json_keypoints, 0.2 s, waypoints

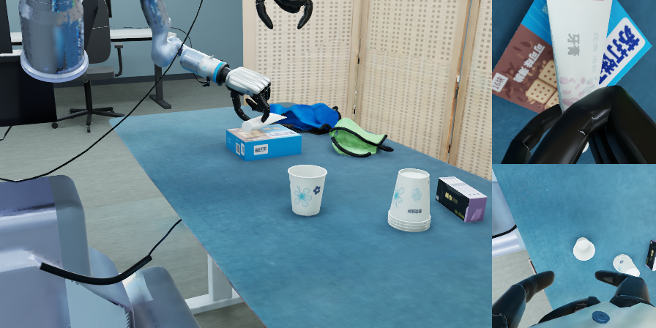R 400 -152 344, 0 0 -100, 97 -23 0, 46, tips 1 95 118, -7 133 144, -19 81 100, -37 87 96, -48 85 69. L 471 150 85, -1 -28 -96, 63 -74 21, 27, tips 1 97 111, 16 123 144, 23 81 93, 34 84 74, 48 88 61. Camera -38 -1046 403, 36 88 -31, 93 -37 0
{"right": {"points": [400.2, -151.3, 463.9, 367.7, -144.0, 343.9, 432.3, -159.5, 343.8], "thumb": [1.2, 95.0, 118.2], "index": [-7.2, 132.6, 144.3], "middle": [-19.2, 81.0, 100.1], "ring": [-37.1, 87.2, 95.5], "little": [-47.7, 85.2, 69.4]}, "left": {"points": [472.3, 183.0, 200.6, 485.8, 132.4, 90.1, 456.1, 167.4, 80.4], "thumb": [0.6, 97.3, 110.6], "index": [16.1, 123.3, 143.6], "middle": [23.2, 81.4, 92.7], "ring": [33.8, 83.9, 74.2], "little": [47.7, 87.8, 60.7]}}

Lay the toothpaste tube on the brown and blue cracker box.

{"right": {"points": [400.3, -151.3, 464.1, 365.1, -143.2, 344.1, 435.3, -160.0, 344.1], "thumb": [1.2, 95.5, 117.3], "index": [-7.2, 132.5, 144.2]}, "left": {"points": [473.5, 183.2, 192.7, 478.6, 142.9, 79.4, 465.9, 157.8, 75.3], "thumb": [0.7, 97.1, 111.2], "index": [16.1, 123.1, 143.5], "ring": [33.8, 83.9, 74.1]}}
